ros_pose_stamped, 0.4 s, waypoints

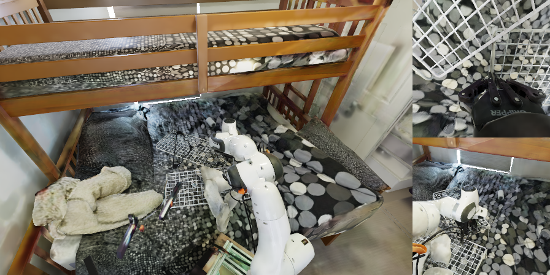R 514 -484 169, -1 -3 -100, 99 17 -1, 7. Camera 73 351 1192, 45 -60 -66, -81 -59 -2
pose: {position: {x: 0.5140, y: -0.4835, z: 0.1687}, orientation: {x: 0.645, y: 0.764, z: -0.015, w: 0.007}}
gripper: {position: 0.0067}

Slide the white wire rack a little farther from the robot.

pose: {position: {x: 0.5151, y: -0.4926, z: 0.1636}, orientation: {x: 0.645, y: 0.764, z: -0.021, w: 0.015}}
gripper: {position: 0.0000}
